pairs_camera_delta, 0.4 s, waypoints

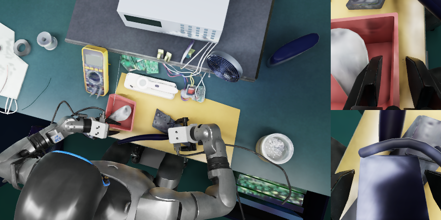R 42 92 838, -55 15 82, -11 -99 11, 81. L -176 65 845, 80 11 59, -18 98 6, 26. Camera 876, -9 -9 -99

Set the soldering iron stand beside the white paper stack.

R: position x=-2 y=-5 z=-48 rotation rx=+0.0 ry=+0.1 rz=+0.5 grip=+1 | L: position x=-2 y=+0 z=-16 rotation rx=+0.0 ry=-0.1 rz=-0.1 grip=+1
